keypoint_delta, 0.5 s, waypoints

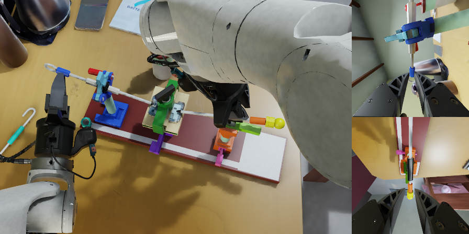R 134 632 295, 47 87 -12, 23 1 97, 22. L -233 662 377, 1 -13 99, -21 97 13, 21. Camera 834, 0 91 41, 100 0 0

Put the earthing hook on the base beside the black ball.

R500500500501500504499500495 L496505478500505500502497500
